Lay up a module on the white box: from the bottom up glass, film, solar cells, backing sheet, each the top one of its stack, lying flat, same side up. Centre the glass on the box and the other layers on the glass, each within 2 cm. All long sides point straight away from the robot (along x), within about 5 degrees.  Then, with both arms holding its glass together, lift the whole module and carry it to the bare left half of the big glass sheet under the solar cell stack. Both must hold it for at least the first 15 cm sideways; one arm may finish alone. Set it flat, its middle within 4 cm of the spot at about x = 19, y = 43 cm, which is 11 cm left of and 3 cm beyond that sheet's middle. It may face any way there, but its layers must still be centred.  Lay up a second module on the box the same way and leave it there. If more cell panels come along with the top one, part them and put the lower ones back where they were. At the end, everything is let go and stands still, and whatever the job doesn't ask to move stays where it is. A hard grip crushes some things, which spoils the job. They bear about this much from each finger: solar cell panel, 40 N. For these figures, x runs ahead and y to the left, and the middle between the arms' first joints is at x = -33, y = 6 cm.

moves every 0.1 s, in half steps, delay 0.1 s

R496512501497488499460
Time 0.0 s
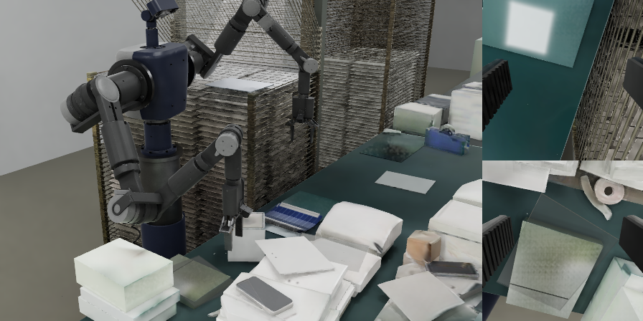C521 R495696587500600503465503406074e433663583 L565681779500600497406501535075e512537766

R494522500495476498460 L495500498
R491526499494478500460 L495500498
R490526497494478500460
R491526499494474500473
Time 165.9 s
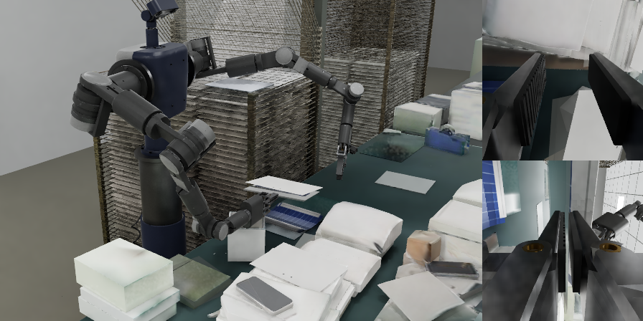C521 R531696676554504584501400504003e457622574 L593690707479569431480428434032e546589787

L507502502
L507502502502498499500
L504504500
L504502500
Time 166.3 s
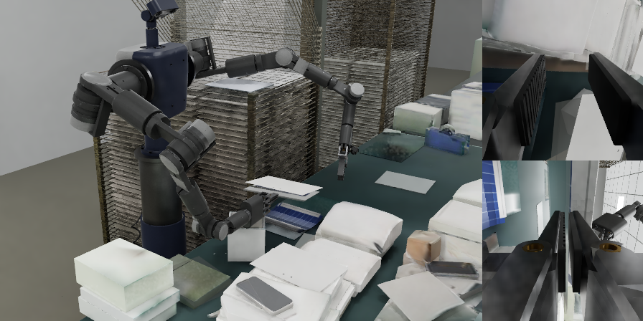C521 R531696676554504584501400504003e457622574 L594690708480570431481428433032e546590787

L504502500
L504502500502498499500
L504502500
L504500500
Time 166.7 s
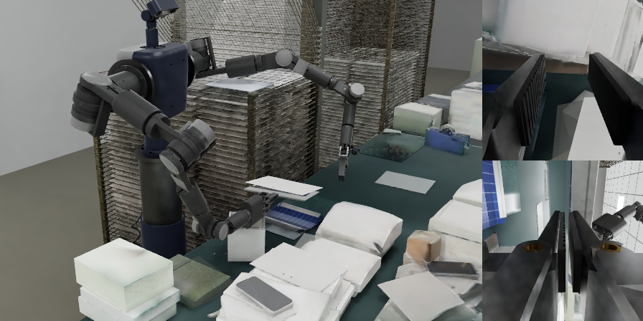C521 R531696676554504584501400504003e457622574 L595691708481570432482429432032e546591787

L504500500
L504502500
L504502500502498499500
L504502500
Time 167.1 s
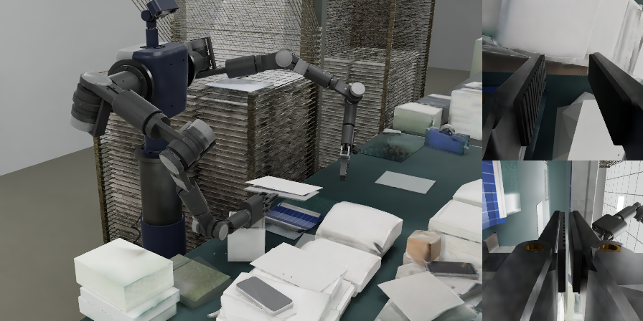C521 R531696676554504584501400504003e457622574 L596691708482571432482429432032e546591787

L503500501
L504500500
hold
hold
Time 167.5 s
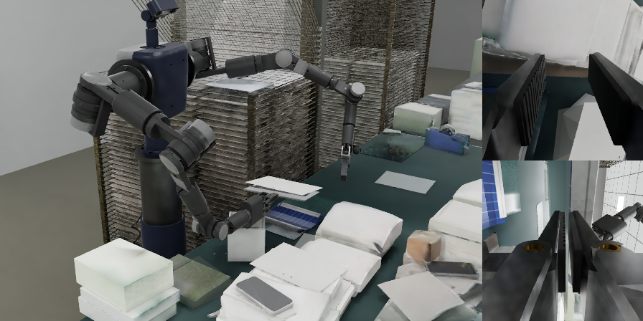C521 R531696676554504584501400504003e457622574 L597691708482571432482430431032e546591786

hold
hold
R504500511500502500500
R508500523
R510500528503502501500
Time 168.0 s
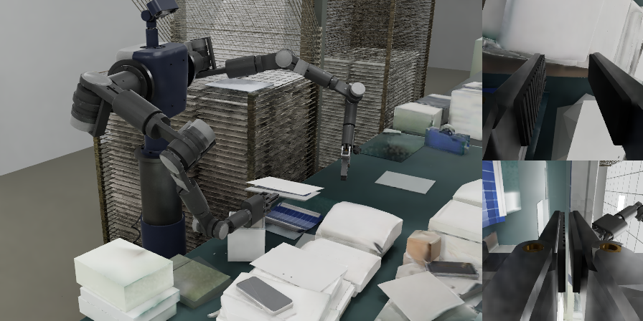C521 R532696677555504584501400504003e457623574 L597691708482571432482430431032e545592786

R510500528502504499500
R509500529
R506500523
R507500525500502500500
